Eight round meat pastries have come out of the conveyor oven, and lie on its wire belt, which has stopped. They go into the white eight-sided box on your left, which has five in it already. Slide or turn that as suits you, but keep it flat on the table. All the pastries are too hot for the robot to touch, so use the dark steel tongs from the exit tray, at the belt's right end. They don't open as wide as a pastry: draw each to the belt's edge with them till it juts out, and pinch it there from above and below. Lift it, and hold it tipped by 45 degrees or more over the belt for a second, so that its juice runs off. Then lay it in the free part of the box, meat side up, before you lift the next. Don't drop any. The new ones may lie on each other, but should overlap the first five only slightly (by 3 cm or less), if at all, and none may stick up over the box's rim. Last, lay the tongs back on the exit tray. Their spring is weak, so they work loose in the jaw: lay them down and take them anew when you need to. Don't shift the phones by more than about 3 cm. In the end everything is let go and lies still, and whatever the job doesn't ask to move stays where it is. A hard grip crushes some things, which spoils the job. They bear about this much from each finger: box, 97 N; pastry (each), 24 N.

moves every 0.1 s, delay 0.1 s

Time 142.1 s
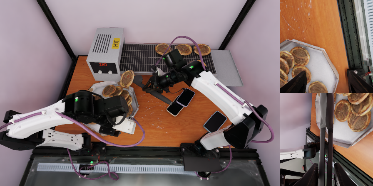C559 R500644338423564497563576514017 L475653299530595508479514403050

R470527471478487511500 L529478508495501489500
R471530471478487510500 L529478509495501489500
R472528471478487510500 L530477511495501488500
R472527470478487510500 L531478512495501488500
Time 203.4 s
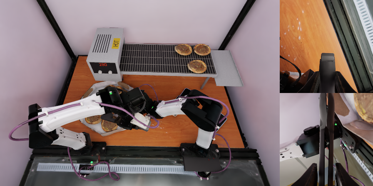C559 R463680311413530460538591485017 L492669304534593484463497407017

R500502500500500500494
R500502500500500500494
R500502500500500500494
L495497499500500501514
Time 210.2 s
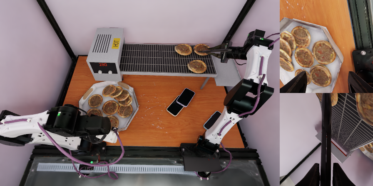C559 R583633395424539552489570430014 L456661299524594525476530408049

R497501494496500505490
R497499495497500504490
R497498497498499503490
R497498497499499503490
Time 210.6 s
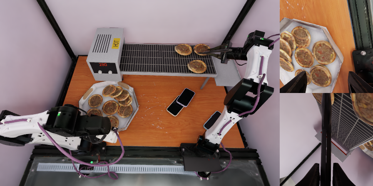C559 R583634394423540551487568428014 L456661299524594525476530408049

R497498498
R498498500
hold
hold
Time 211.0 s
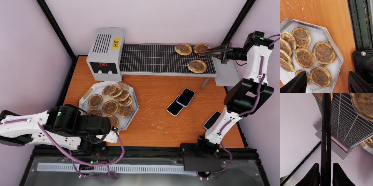C559 R583634393422538550486566427014 L457661299524594525476530408049

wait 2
R501507502499500500490
R502513504497500500490
R502523506494500501490
R503533509491500501490
R502537506491500501490
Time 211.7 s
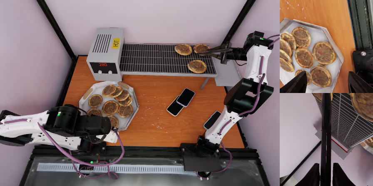C559 R583635394422538549485566426014 L457661299524594525476530408049

R501537502493500500490
R497530485495500499490
R494521471497500498490
R494517468496501496490
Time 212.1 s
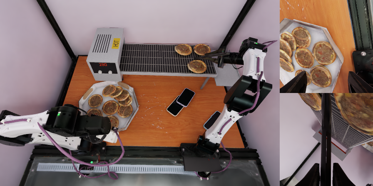C559 R583643394419536547484563424014 L457661299525594525476530408049

R495514465492502496490
R495512465490502497490
R495510468489502498490
R495507469488502499490
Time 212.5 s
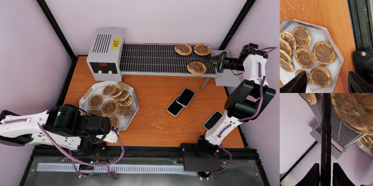C559 R581644387420535549486567427014 L457661299525594525476530408049

R496507476488502500490 L502499501500499499500
R497507481488502500490 L504498501500498498500
R497499485494502499490 L512494503500495495500
R497490487500502498490 L518491504500493493500
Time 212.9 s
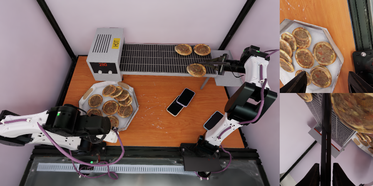C559 R581643383421536549486567427014 L457661299525594525477530408049

R498479488507503496490 L526488506499490491500
R499469490513504494490 L531487508499488490500
R497472491515507493490 L532488510499487490500
R495478491515510493490 L532488510500487490500
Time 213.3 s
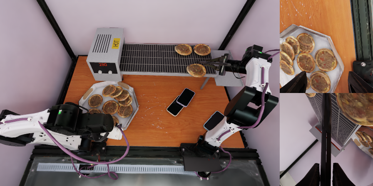C559 R580638380423535552487572432014 L464657299531592525487530406049

R491488489513513493490 L531487512500487489500
R490491491513516492490 L532486513500486488500
R490494493514519490490 L535484516500484487500
R489494495515522489490 L538482517501483486500
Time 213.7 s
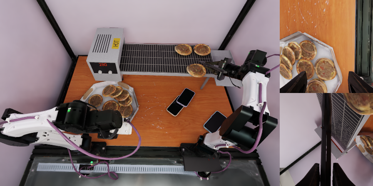C559 R576636373430532564484580442014 L473654301535590526499528404049

R489496496516525488490 L542480519501482484500
R491496497517528488490 L544480520501481484500
R493498497518529489490 L545480522500480483500
R495498498518531489490 L546479523500480483500
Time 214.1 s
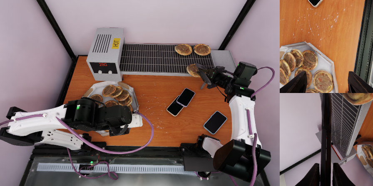C559 R567638366443530576484587454014 L485650303542585530516526405049

R497498498517532490490 L546480525499480482500
R498497498517533491490 L545480526499480481500
R505494501515531493490 L538482524500483483500
R508494501516533494490 L538481524500483483500
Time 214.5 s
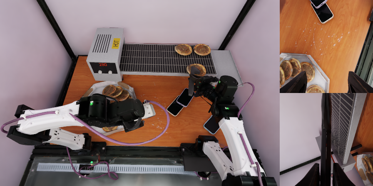C559 R556643360456526586488593466014 L498645308549580535535519408049

R510493501517535494490 L540480525499482483500
R513491502515531496490 L532483522500484486500
R511488499516530497490 L534485524500483485500
R513485499518532499490 L535486524500482484500
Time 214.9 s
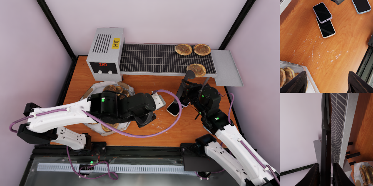C559 R550647357470523593494596474014 L510642312554574540549511413049

R512486499517529500490 L530486523500484485500
R507495496516523500490 L531498525499483487500
R512500498515522501490 L528510527498482488500
R512502498513519501490 L524512525499483490500
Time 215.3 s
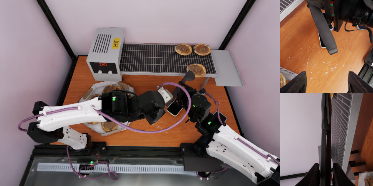C559 R546648355482513598495599486014 L519641316556570544560502420049

R508503496510515501490 L522519524500486493495
R512498498509513502490 L517522522500489496495
R513499498508512502490 L513526522501491498500
R513500498506510502490 L510528521501492500500
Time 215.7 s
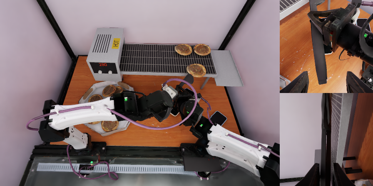C559 R544655354488510599499599490014 L526644320556567548568495427045

R511498499505509502490 L507524517501493500500
R511494499505509502490 L506519515502495500500
R511494499504508502490 L504516515502495500500
R511494499504508502490 L503517515502496501500
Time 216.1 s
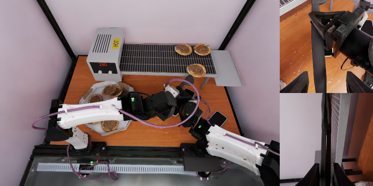C559 R545656354489508599499600492014 L529649323555567549570494429045

R511494500504508502490 L502518515502496502500
R511494500504508502490 L502519514502497503500
R511494500503508502490 L501518513502497503500
R511495500503508502490 L500517511502497503495
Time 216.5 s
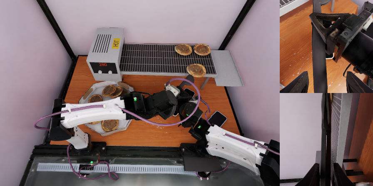C559 R545656354490507599498600493014 L530651325555567550571494430045

R509496500502506501490 L499517510502498503495
R507498500501505501490 L498516509502498503500
R504500500 L497515509502498503500
R502502500 L497513508502498503500
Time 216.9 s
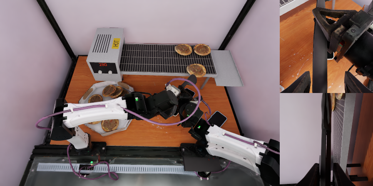C559 R547654354496504600496600496014 L531652326555567551572494431040

L497513508502498503500
L497513508502498504500
R499501500 L497513508502498504500
L497511507502498503500
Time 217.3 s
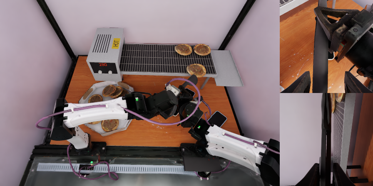C559 R548654354497504600496600496014 L531653326554567551572494431040

R499502500 L497507505502499502500
R499501500 L498501503
R499501500 L500497502
L500496501
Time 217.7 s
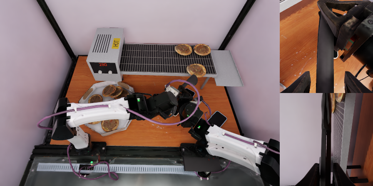C559 R548654354497504600496600496014 L530656328552568552573497432040

L500497500
L500498500
L500498499
L500498499
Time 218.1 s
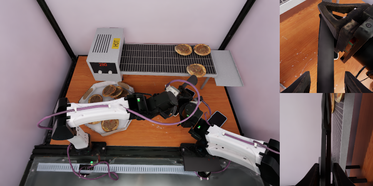C559 R548655354497505600497600495014 L530656328552567553573497432040

L500498499
hold
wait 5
R500499500500500500505 L500498499499500500495
L500498500499500500495
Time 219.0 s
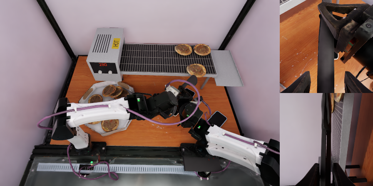C559 R548655354497505600497600495014 L530656328552567553573497432040

L500498500499500500490
L500498499499500500490
L500498499500500500490
L500498500500500500490
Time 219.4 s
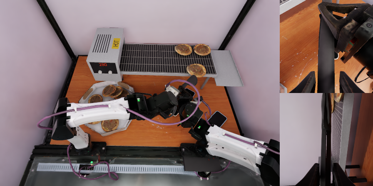C559 R548655354497505600497600495014 L530656328552568553573497432027

L500498500500500500490
L500499500500500500490
L501499499500500499491
L501499499500500499495
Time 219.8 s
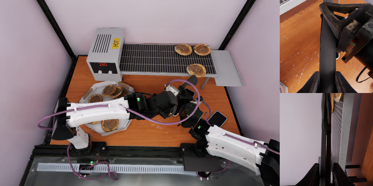C559 R548655354497505600497600495014 L530656328551568553573498432018

L501499499500500499495
R499499501501500500514 L501499499500500499495
R498500501501500501509 L501499499500501499505
R498502502501500501540 L500499500
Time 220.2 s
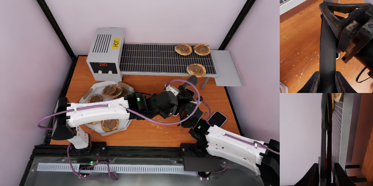C559 R548655354497505600497600495016 L530656328551568553573498432018

R498503502502500501535 L499500500
R498501501502500502532
R499500500502500502510 L498502499
R500499501503498502500 L500504500
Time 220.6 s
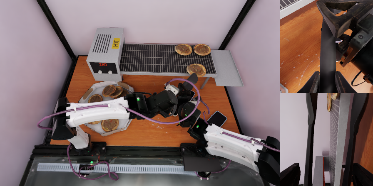C559 R547657354496507600499600493063 L530655329552566555574497433018

R501499503503497502500 L502505501
R506500508503498502496 L507506507
R511501512503499502500 L512507511
R511502510503500502500 L513507509
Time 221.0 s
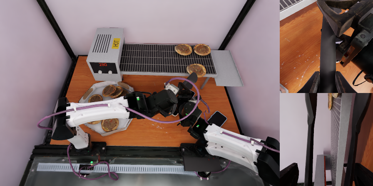C559 R547656356494506600497600494064 L530654331552566555575497433018

R510506508502500501490 L513515508499502502500
R507508505502499500495 L511519506499502502500
R507507504502499500490 L510520506499502502500
R505504503502499500494 L509519504499503502500
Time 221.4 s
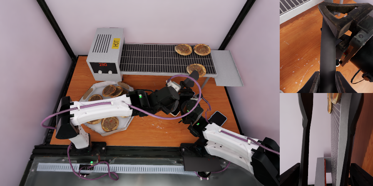C559 R550658359495505600496600494055 L533655333552565555575496434018

R505504502502500500495 L508519504498503503500
R506505503501500500494 L508519505499502503500
R507506504501500499495 L509520506498502503500
R507505503 L508519504499502503500
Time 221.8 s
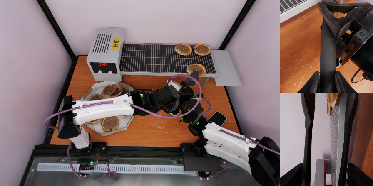C559 R551658360495506600496600494048 L534656334552566554574496433018

R506504502 L507516504499502503500
R506502501502501500500 L506514504499502503500
R506501500 L506513503499502503500
R505501500 L506512502499502503500
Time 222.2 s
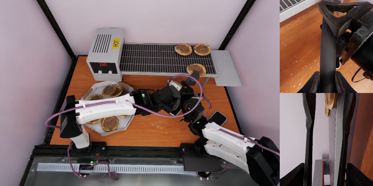C559 R552660361495507600497600493046 L535658335552566554574496433018

R504500499 L505512502499502503500
R504500499 L505512502499502503500
R504499499 L504511502499502503500
R504499499 L504511501499502503500
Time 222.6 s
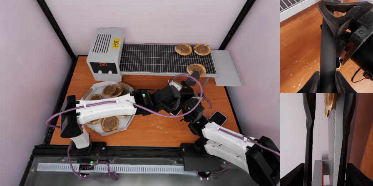C559 R552660361495507600497600493046 L535658335552566554574496433018

R503499499 L504510501
R501496499 L502508501
R500495500503500501500 L501504501
R500495500
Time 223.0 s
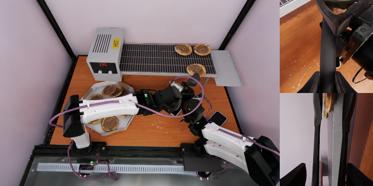C559 R553661361496506600497600494046 L536661336551568553573497432018

R500497500
hold
hold
hold
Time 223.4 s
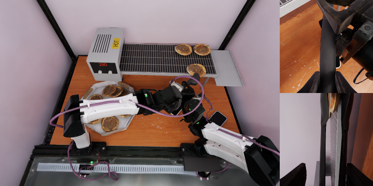C559 R553659361496504600497600496046 L536661336551568553573497432018

R500501500499500500495
R500501500499500500495
R500501500499500500490
R500501500499500500490
R500501500499500500490
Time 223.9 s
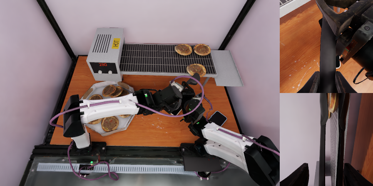C559 R553659361496504600497600496038 L536660336552568553573497432018

R500501500500500500490
R500500500500500500490
R500498500500500500490
R500498500501500500490
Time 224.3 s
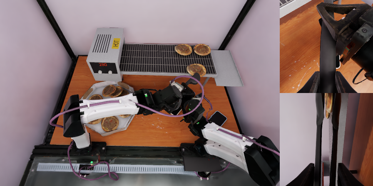C559 R553660361496505600497600495024 L536660336552568553573497432018

R500498500501500500490
R500499500500500500492
R500499500500500500493
R500499500500500500495
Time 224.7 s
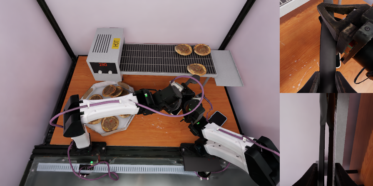C559 R553660361496505600497600495018 L536661336551568552573497432018

R500499500500500500495
R500500500500500500505 L497498497500500500514
R500500501 L494496495500499500506
R500497501497498498500 L487485488501502502524
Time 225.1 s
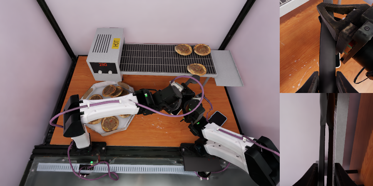C559 R553660361496505600497600495017 L536661336551568552573497432020

R501494501494497496500 L480474482502505503516
R501493501494497495500 L478471483502505503513
R501480503494495494500 L473455476504509502506
R501472505492494492500 L469445473505513503506
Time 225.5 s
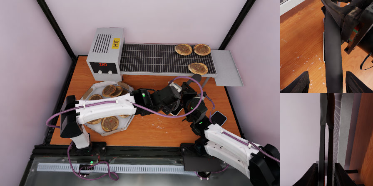C559 R555657361495506600498600493017 L533658333550570551572500430044

R498473504490490487500 L462455470506517506505
R494476501489487485500 L455467470506519509500
R490493499487486483500 L456484474505517511500
R486506498484485482500 L454504475504517515500
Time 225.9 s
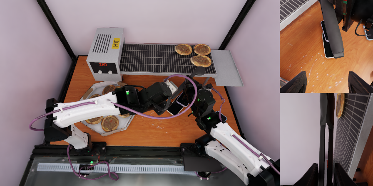C559 R556645362490510599504599490017 L524644327556568547562504421050

R486507497484485482500 L454518476503517518500
R486502498486485482500 L451524475502517520500
R488496498487485482500 L449520474503518519500
R488494499488485482500 L449516475503518517500
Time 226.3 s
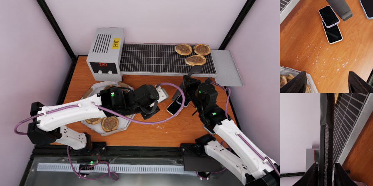C559 R552645362480526594520596479017 L511647321553574541549513414050

R489494498488484482500 L448516474503518517500
R489494498488484482500 L448518475503518518500
R490494498487484482500 L448520475503518519500
R490493499487484482500 L448521476503518519500
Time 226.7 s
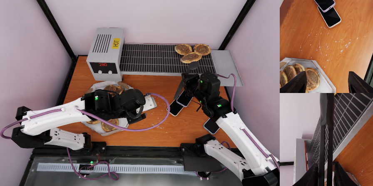C559 R550643362473537589535590473017 L499648317550578537536520409050

R491492499487485482500 L447522476502518519500
R492492498488485483500 L447521476502518519500
R492492497488485483500 L446521476502518519500
R493492498487485483500 L446522477502518520500
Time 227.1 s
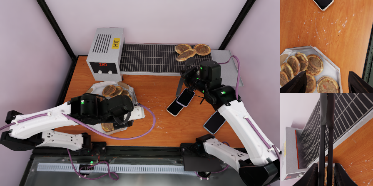C559 R546638363468553579553579469017 L485652310543584532517527405050

R493492498487485483500 L445523478502518520500
R496497497490488487500 L458519484502513517500
R497499496490489487500 L461518485502512516500
R498500495490490488500 L464517486502511515500
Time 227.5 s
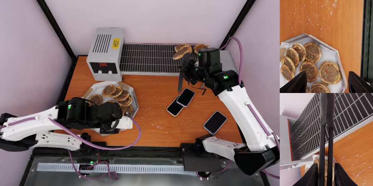C559 R544635364466564569566568469017 L473655305537589528499530405050

R498495498491491489500 L463518487501511515500
R498496498494493492500 L468514491501508512500
R498497497495493493500 L471512493502507511500
R498497497495494493500 L475512492502506511500
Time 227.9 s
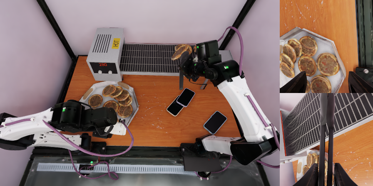C559 R543633365467571563574561470017 L466657302533591525489530405050

R496495500495494494500 L476513492502506511500
R496494501496495495500 L476512495502505510500
R497496500496495495500 L477511498502504509500
R497497499497495495500 L478510499503503508500
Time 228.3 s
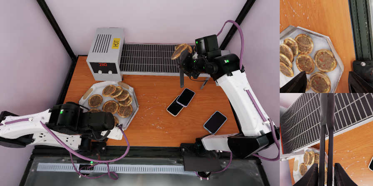C559 R542631366468574560577557471017 L463659299530593523482529406050

R497496500498496496500 L481509499503504508500
R496496501498496497500 L483509498503504507500
R496497501499497498500 L485509501503502507500
R497498500499497499500 L486508502503501506500
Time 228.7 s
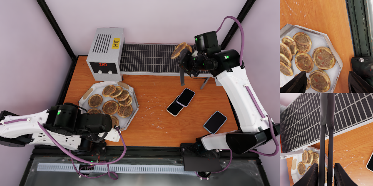C559 R542630366469575558579554472017 L460659298529593522479529407050

R498500499 L487507503503501506500
R498500498 L488507503503501506500
R497500498 L488507503503501506500
R497500498 L488507503503500505500
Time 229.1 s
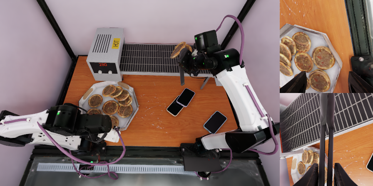C559 R542630367469575558580554472017 L459660298528593522478529407050

R498500499 L490506503502500505500
L493503502502500503500
L497501502
hold
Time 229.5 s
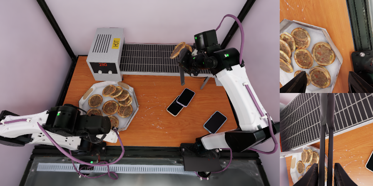C559 R542630366469576557580553473017 L457661299525594524477530407050

hold
hold
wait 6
R486499493500496504500 L502499500499502500500
R473499486500491507500 L503498500498503501500
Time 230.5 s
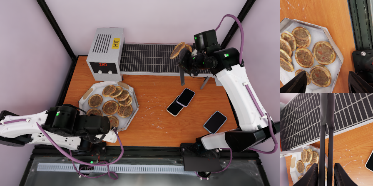C559 R541630366469576556580553473017 L456661299525594524477530408050

R470499485500491508500 L503498499497504501500
R467500481499489510500 L505496499496503500500
R466502479499489512500 L506494499495504500500
R464502476499488513500 L508492499495504499500
